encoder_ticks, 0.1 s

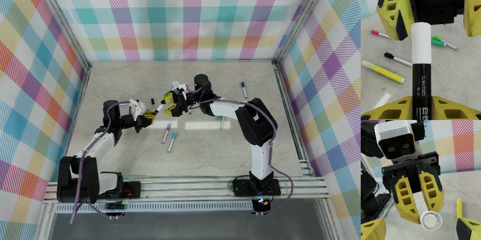R joints 34 115 71 34 -72 4, 308 89 205, -27 96 -6, 94 25 -24, 56. L joints -4 69 29 10 57 23, 287 147 167, 41 -86 -29, -89 -45 6, 14. Camera -188 32 982, 48 -1 -88, -2 -100 0
2437,3360,2853,2437,1225,2095,56,2005,2832,2375,2163,2692,2310,14

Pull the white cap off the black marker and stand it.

2453,3383,2887,2455,1263,2116,55,2003,2822,2378,2179,2692,2324,0
